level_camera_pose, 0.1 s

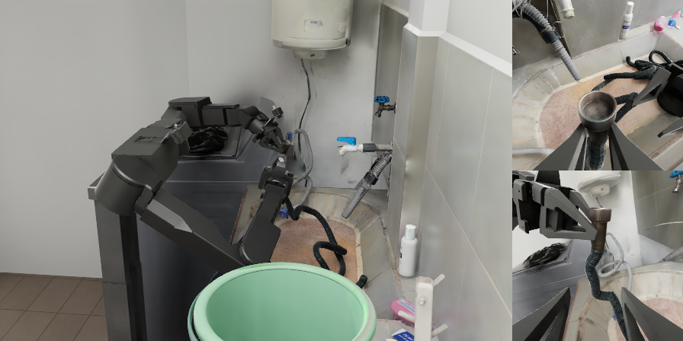R 72 629 1712, 11 -8 99, 97 23 -9, 52. L 89 575 1794, 68 58 -44, -54 0 -84, 21. Base. Camera 834, 0 34 94, 100 0 0
R518657678511492599597523491052 L522644699568558456446500416021 B500500500

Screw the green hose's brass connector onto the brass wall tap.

R518658679511492599597523491051 L522644699568558456446500416000
